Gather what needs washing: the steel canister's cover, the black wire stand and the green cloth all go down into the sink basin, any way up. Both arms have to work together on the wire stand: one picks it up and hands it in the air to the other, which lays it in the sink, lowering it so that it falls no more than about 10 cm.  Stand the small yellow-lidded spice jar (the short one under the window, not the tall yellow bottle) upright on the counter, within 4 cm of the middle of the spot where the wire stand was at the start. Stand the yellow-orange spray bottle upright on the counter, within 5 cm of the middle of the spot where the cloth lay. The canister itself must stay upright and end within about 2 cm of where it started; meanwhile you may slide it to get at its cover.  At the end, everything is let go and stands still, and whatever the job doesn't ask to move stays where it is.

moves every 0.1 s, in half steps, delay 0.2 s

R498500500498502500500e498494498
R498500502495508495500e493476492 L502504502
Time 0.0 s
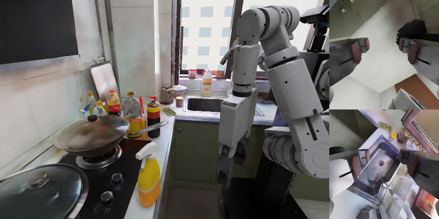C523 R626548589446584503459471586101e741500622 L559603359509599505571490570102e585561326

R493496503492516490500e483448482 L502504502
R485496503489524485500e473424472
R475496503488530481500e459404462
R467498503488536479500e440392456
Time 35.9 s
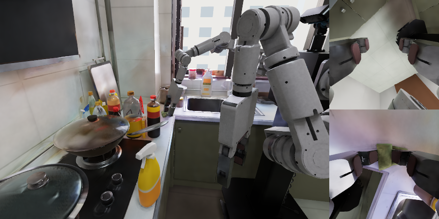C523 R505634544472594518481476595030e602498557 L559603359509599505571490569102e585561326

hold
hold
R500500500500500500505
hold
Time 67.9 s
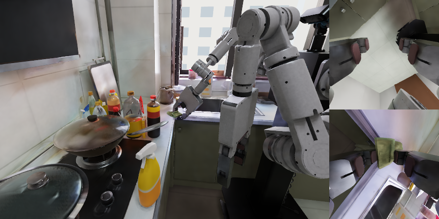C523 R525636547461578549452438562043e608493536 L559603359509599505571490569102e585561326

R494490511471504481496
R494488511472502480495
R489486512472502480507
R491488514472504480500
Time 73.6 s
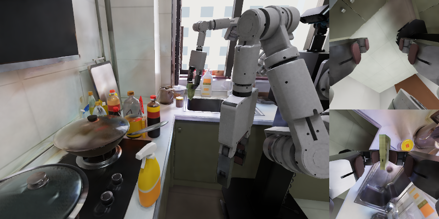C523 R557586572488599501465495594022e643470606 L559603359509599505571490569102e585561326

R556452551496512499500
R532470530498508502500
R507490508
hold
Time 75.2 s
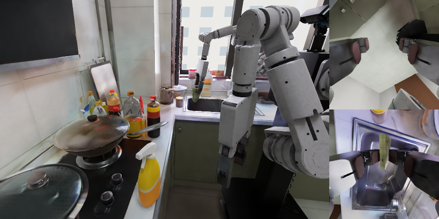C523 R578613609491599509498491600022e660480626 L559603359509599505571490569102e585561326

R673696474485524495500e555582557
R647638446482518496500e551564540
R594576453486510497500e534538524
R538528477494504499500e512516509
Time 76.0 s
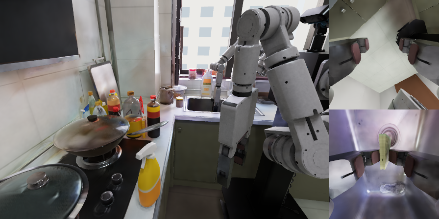C523 R619665609497600500521501598022e673502642 L559603359509599505571490569102e585561326

hold
R500508508
R503518515
R504522517
R504524517
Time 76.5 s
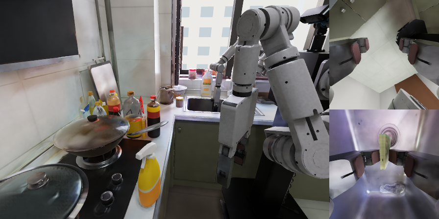C523 R619666609497600500521501598022e673502642 L559603359509599505571490569102e585561326

R504524519
R505516513
R504518509
R504524509
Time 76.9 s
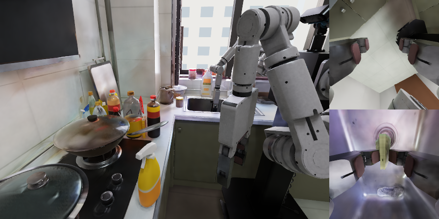C523 R619670613496600500521501598022e672504643 L559603359509599505571490569102e585561326

R506528511
R504528511
R504526509
R504526509
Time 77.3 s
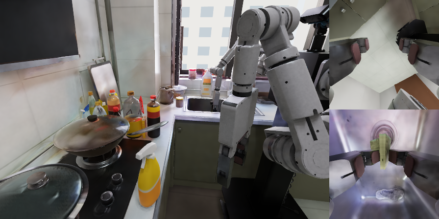C523 R619675615496600500522501598022e670505643 L559603359509599505571490569102e585561326

R504528509
R505520507
R503506503500500498540
R502498502500500498540
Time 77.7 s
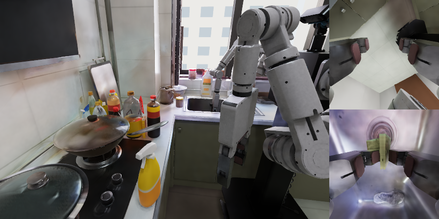C523 R620681617496600500522501598022e667506643 L559603359509599505571490569102e585561326

R500496500500500500540
R500496500500500500540
R491454494500500500523
R482412488500500500505
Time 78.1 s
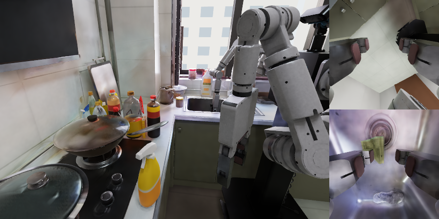C523 R621681617498600500522501598086e667506643 L559603359509599505571490569102e585561326

R471394483
R470392485
R470394485
R471394483
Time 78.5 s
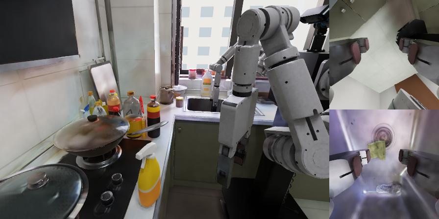C523 R618664615499600500522500598100e675503643 L559603359509599505571490569102e585561326

R473394484
R472394486
R472394486e510464484
R472394486e506460481
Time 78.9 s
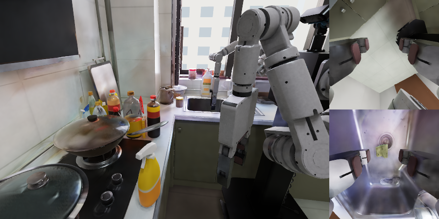C523 R614642611498600500522501598100e682499642 L559603359509599505571490569102e585561326

R455414470501498504500
R442438448502498509500
R439446444502498509500
R439448442502496509500
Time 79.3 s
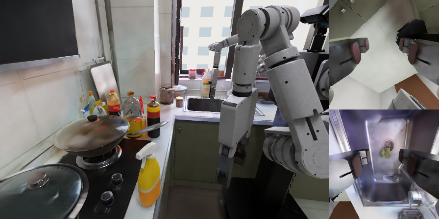C523 R606622606496600500521501598101e681491638 L559603359509599505571490569102e585561326

R437448441502498509500
R437446439502498509500
R437446441502498509500
R439448442502496509500
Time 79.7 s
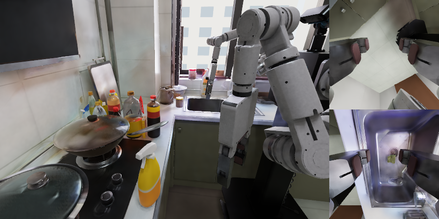C523 R594611593489599501520501598101e673482631 L559603359509599505571490569102e585561326

R439448442502496509500
R439448440502498509500
R437446439502498509500
R437446439502498509500
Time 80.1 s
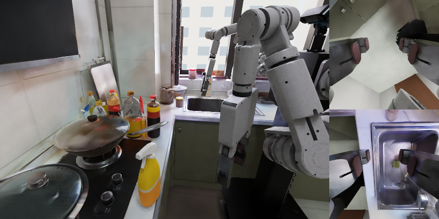C523 R581600580483599502518501598101e664474622 L559603359509599505571490569102e585561326

R437448439502498509500
R437448441502498509500
R464470466
R492492490
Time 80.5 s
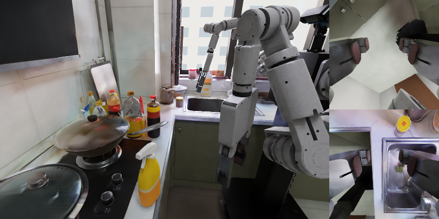C523 R567588568477597503517501598101e657468613 L559603359509599505571490569102e585561326

hold
hold
R487500501502500502500e493500494
R454502504503500505500e477500485
R411504505506502510500e453504473
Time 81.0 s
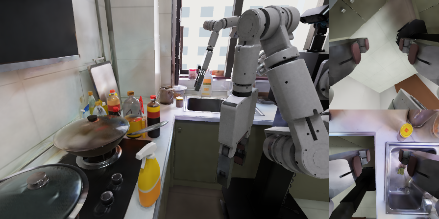C523 R564586564475597503517501599101e654466609 L559603359509599505571490569102e585561326

R372506505507502516500e431510460
R339508496508502520500e416518451
R316512491510502521500e401530438
R303518474509498523500e391542427
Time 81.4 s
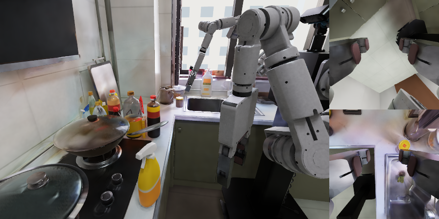C523 R542586566466594508519499598101e644468603 L559603359509599505571490569102e585561326

R298524458509496526500e392554421
R302530443507496526500e395566416
R311538428505494524500e401580411
R328546416503494523500e411588411
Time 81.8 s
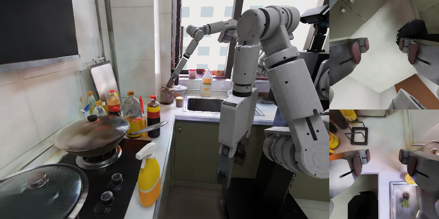C523 R499589561449585513518496598101e622477588 L559603359509599505571490569102e585561326

R356552409499494522500e427590414
R375554405498492520500e440590417
R399554410499492516500e451588422
R423550420497494514500e464580431
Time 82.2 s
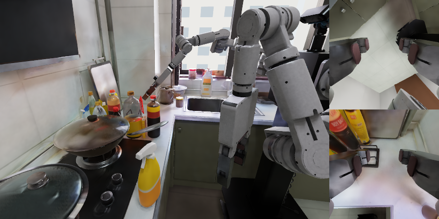C523 R463597544434574512515497599101e605494570 L559603359509599505571490569102e585561326

R445546433498496510500e475566443
R463534453498498508500e483552455
R482522468e491530474
R494510489e496512489
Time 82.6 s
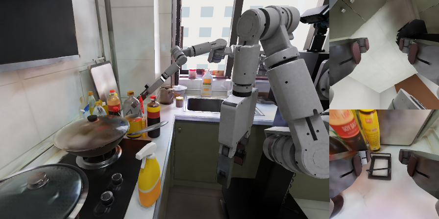C523 R448606529426567508511500599101e598509557 L559603359509599505571490569102e585561326

hold
hold
hold
hold
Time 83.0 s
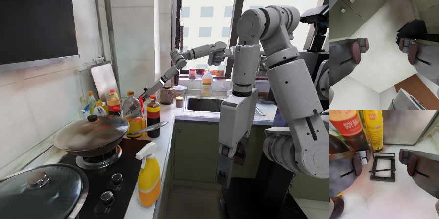C523 R446609527426567508511501599101e597513554 L559603359509599505571490569102e585561326

R500512498500500500460
R499522496500500500460
R499526496500502500490
R500530498500502500486
R500530498
R500530502
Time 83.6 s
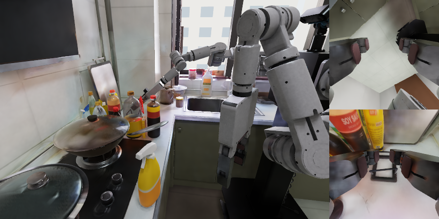C523 R446612526426566508512501599046e596515553 L559603359509599505571490569102e585561326

R500526502
R514514503500500498500
R524504501499498494500
R528498502499498494500
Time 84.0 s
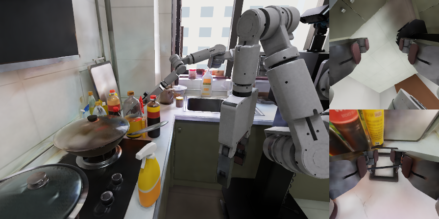C523 R446617526426566508512501599048e596517552 L559603359509599505571490569102e585561326

R527498506499500496500
R526500502499500496500
R526500502499500494500
R528500502499498494500
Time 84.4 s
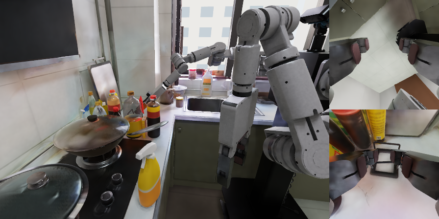C523 R452618525429570507510501599048e597513556 L559603359509599505571490569102e585561326

R520498502
R520498504501500496500
R526500504499500494500
R528500502
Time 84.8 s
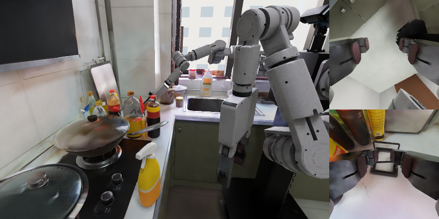C523 R457618525431572506509501600048e597510559 L559603359509599505571490569102e585561326

R528500504499500496500
R528500502501498494500
R528500504499498494500
R528500502499498494500
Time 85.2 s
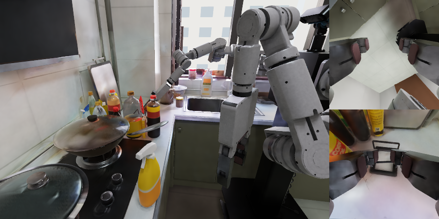C523 R463618526434575506509500600048e599507562 L559603359509599505571490569102e585561326

R520500504
R520500502499500496500
R524500501
R526500504499500494500e507482506
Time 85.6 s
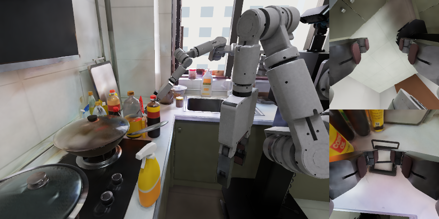C523 R469619526437577505508500600048e600504565 L559603359509599505571490569102e585561326

R528500502499498494500
R527498506501500496500
R528498504499500494500
R528500502499498494500
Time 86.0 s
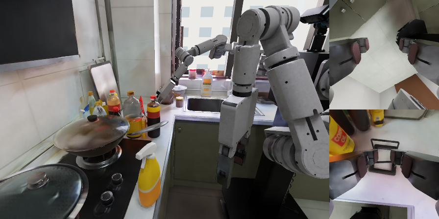C523 R474619526440580504507501600048e601501567 L559603359509599505571490569102e585561326

R520500502
R520500502499500496500
R524500503499500494500
R526500504
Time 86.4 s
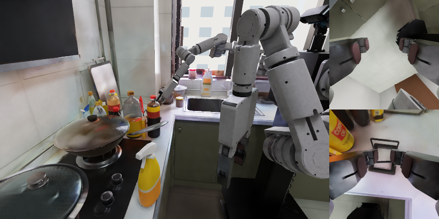C523 R480619527443582503507500600048e602499570 L559603359509599505571490569102e585561326

R528500502499500496500
R528500502499498494500
R528500504499498494500
R528498502499500494500
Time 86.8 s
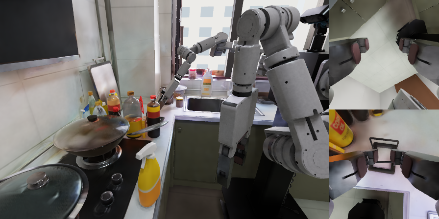C523 R485619527446584503507501600048e603497572 L559603359509599505571490569102e585561326

R520498502
R506474499
R502450500
R498438500
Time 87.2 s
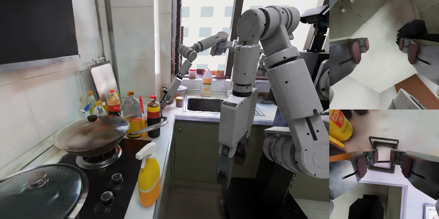C523 R490618528449586503506500600048e604496574 L559603359509599505571490569102e585561326

R498440502
R527440518498494500540
R556438533496488499540e556442570
R566436545496488499527e568440582
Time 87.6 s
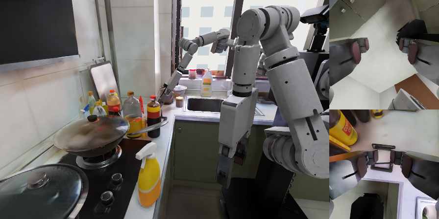C523 R492607528449586502505501600060e608490576 L559603359509599505571490569102e585561326

R567436549498488502513
R566438545496488501505
R566438545496488499500
R566436543496488499500
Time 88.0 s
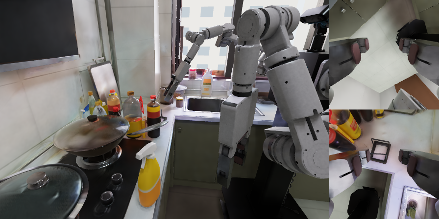C523 R506594537450586495495503600100e621481592 L559603359509599505571490569102e585561326

R567436541496488501500
R567438541496488501500e583482563
R566438543496488499500e582484555
R566438547496488499500
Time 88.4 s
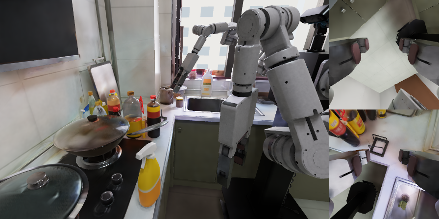C523 R520581545451586488485505599101e636477609 L559603359509599505571490569102e585561326

R564438543496488501500
R565438541496488501500
R567438541496488499500e578500537
R538462525496494499500e548494516
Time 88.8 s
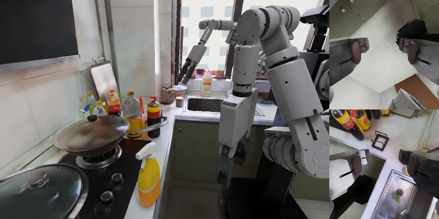C523 R534569554453586482475507597101e652476620 L559603359509599505571490569102e585561326

R506488510
hold
hold
hold
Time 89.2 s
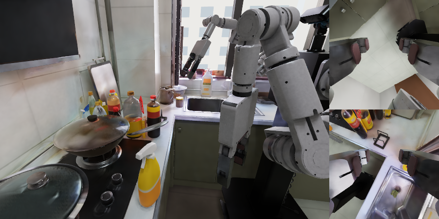C523 R541562559454586478471509595101e660476624 L559603359509599505571490569102e585561326

L499502506502502500500e500500500
L501510523504506499500e502504498
L504518546511512496500e503508497
L508526567516520493500e505512495
L512534585520524492500e508516493
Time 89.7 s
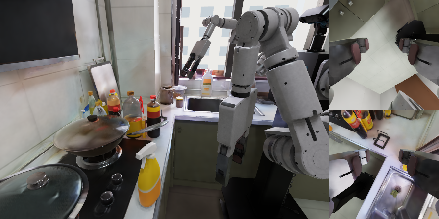C523 R541562558454586478471509595101e660476624 L559604363509599508573488567102e585562326

L517538602526526493500e510520490
L524538618530528492500e511524488
L530536627535528491500e513524488
L534534636539526490500e515528489
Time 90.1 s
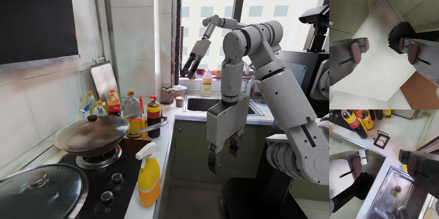C523 R541562558454586478471509595101e660476624 L562611383517596523584474548102e586565324

L537528641543524491500e515528487
L535520641544522493500e515528487
L529514637544516493500e517528489
L522510634544510493500e517528489
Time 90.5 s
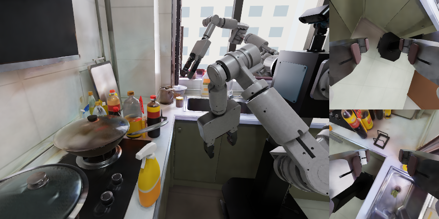C523 R541562558454586478471509595101e660476624 L569616414529584547589458520102e589570322

L514506626542506497500e517526487
L502502615541500499500e517526487
L490504604539496498500e519526488
L478508589533490499500e519524490
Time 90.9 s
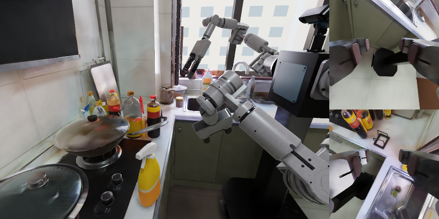C523 R541562558454586478471509595101e660476624 L572617443535563569589454498102e593576320

L469510575528488502500e517522489
L464514560526488504500e517520489
L461520547520486502500e514518491
L462522535514486501500e514516493
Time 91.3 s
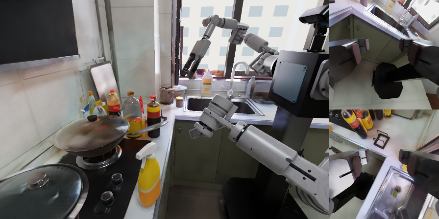C523 R541562558454586478471509595101e660476624 L566617462529544585590457492102e596581317

L468520526510488502500e511512494
L476516517508490502500e510508494
L488510508504494501500e505504495
L496506501e502502498
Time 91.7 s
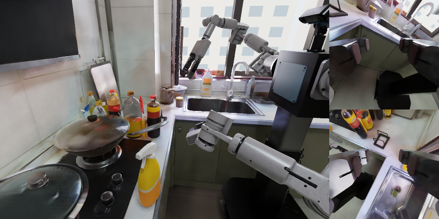C523 R541562558454586478471509595101e660476624 L559620469520536591591459496102e598583316

hold
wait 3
L499496506502500500500e499502504
L492488519505498503500e500506508
L484478537511496506500e500510510
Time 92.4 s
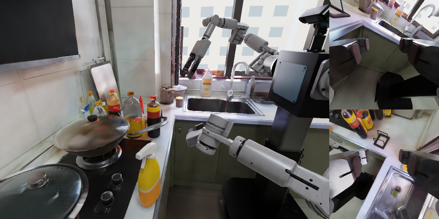C523 R541562558454586478471509595101e660476624 L557622469518534592591459497102e599584316

L478468555516492510500e501512516
L469460567520488511500e502516519
L462454573524486513500e502520527
L452448578523484515500e501522531
